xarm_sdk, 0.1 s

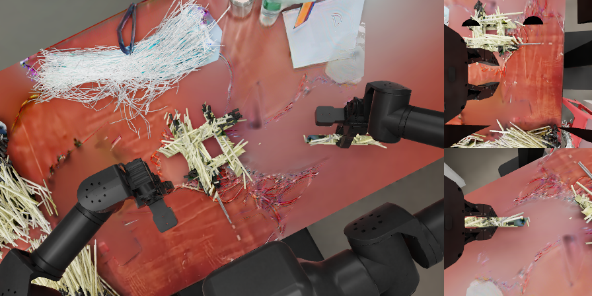R 241 -452 63, -15 7 -99, 87 -47 -16, 25. L 339 126 139, 0 0 -100, 0 100 0, 50. Camera 201 -15 1264, 15 -8 -99, -46 -89 0
right.set_servo_cartesian([240.6, -452.2, 63.0, -170.7, 0.4, 61.4])
right.set_gripper_position(198)
left.set_servo_cartesian([339.4, 126.5, 139.2, 179.8, 0.0, -179.8])
left.set_gripper_position(396)

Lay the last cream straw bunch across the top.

right.set_servo_cartesian([243.6, -454.0, 80.3, -171.2, 0.3, 61.4])
right.set_gripper_position(0)
left.set_servo_cartesian([335.7, 132.3, 136.7, 180.0, 0.0, -180.1])
left.set_gripper_position(401)
